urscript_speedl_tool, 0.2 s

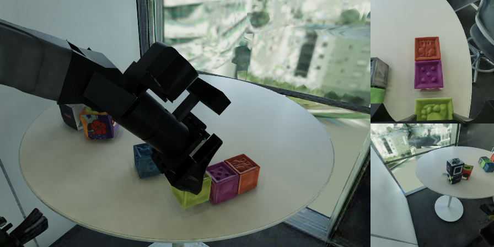R 12 307 336, 60 74 30, 45 0 -89, 45. Camera 374, 1 49 87, 100 -2 0

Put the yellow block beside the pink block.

speedl(in_tool([-0.020, -0.003, 0.045, 0.00, 0.00, -0.01]), a=5)
rq_move(139)
